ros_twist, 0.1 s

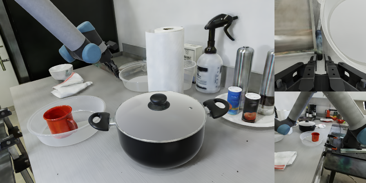R 727 172 36, 43 -6 -90, -14 -99 0, 15. Camera 259 -679 392, 51 74 -44, 79 -60 -9

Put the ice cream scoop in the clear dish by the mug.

twist: {linear: {x: 0.001, y: -0.003, z: 0.073}, angular: {x: 0.01, y: -0.04, z: 0.13}}
gripper: {position: 0.000}
